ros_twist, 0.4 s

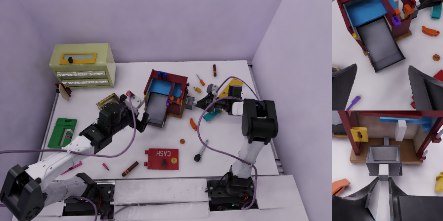R 409 -201 64, 33 92 -22, 94 -32 10, 14. L 289 74 195, 70 -62 -35, -68 -74 -5, 86. Camera -156 -6 958, 51 -3 -86, -4 -100 1

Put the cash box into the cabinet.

right_twist: {linear: {x: 0.004, y: -0.001, z: 0.001}, angular: {x: 0.00, y: -0.01, z: 0.00}}
right_gripper: {position: 0.000}
left_twist: {linear: {x: -0.009, y: -0.005, z: -0.004}, angular: {x: 0.32, y: -0.56, z: -0.32}}
left_gripper: {position: 0.087}
